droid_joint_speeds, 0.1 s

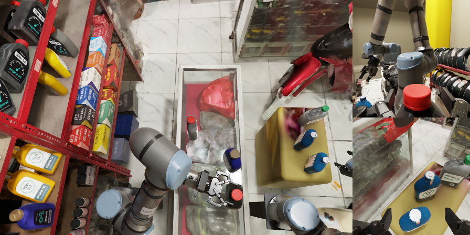R joints -144 -101 -137 -35 130 -94, 256 -672 54, 49 41 -77, 64 -77 -1, 88. L joints -128 -132 -139 89 21 2, 60 -144 201, -30 -95 -1, -95 30 0, 79. Camera 20 2 1246, 34 11 -93, 5 -99 -10

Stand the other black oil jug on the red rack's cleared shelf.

[0.00, 0.00, 0.00, 0.00, 0.00, 0.00, 0.00, -0.03, -0.01, 0.02, -0.01, 0.03, 0.00, 0.10]
